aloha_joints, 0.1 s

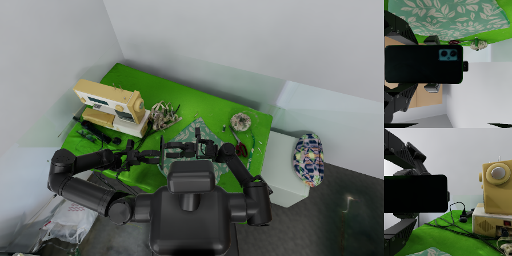R joints -16 -18 28 -94 -122 56 -10, 340 153 172, 0 100 1, -1 1 -100, 105. L joints 66 111 22 -105 128 31 -62, 305 150 171, -1 -100 0, 0 0 100, 85. Camera -150 -22 1275, 49 1 -87, -2 -100 -2
[1.159, 1.932, 0.391, -1.832, 2.233, 0.540, -1.090, 0.79, -0.277, -0.320, 0.497, -1.644, -2.135, 0.978, -0.175, 0.98]

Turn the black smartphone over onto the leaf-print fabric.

[1.159, 1.932, 0.391, -1.832, 2.233, 0.540, -1.090, 0.65, -0.282, -0.307, 0.504, -1.639, -2.126, 0.970, -0.176, 0.98]
